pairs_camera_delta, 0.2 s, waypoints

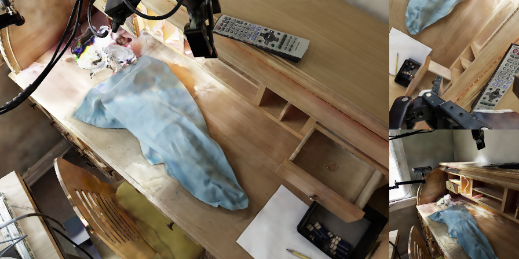R 34 -163 577, 28 36 89, 11 -93 34, 84. Camera 972, 0 -42 -91

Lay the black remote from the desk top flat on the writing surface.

position x=+39 y=-20 z=-1 rotation rx=+1.2 ry=+4.1 rz=+6.3
